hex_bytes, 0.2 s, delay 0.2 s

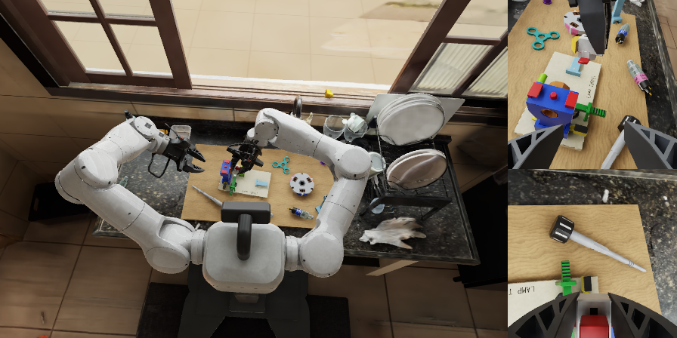R -59 1011 533, -45 84 -29, -89 -38 26, 22. L -190 984 540, 74 66 -11, 3 -19 -98, 56. Camera 1209, 1 88 47, 100 -1 0

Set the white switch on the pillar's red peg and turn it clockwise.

7E783581A84D7F9803FFF7BC7E57B58218057F95F0
